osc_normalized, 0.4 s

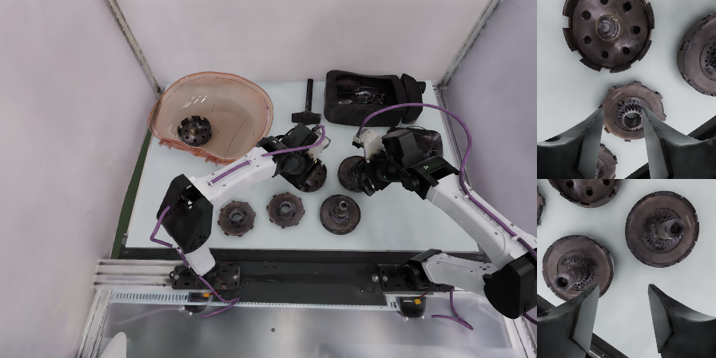R 254 -164 156, 48 39 -78, 64 -77 1, 53. L 274 32 132, 34 -32 -88, -69 -72 -1, 40. Camera -156 64 950, 46 6 -88, 2 -100 -6

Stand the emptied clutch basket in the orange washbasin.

[-0.132, 0.185, -0.033, -0.015, 0.037, 0.113, -0.25, 0.206, -0.136, -0.005, -0.128, -0.108, -0.062, 0.11]
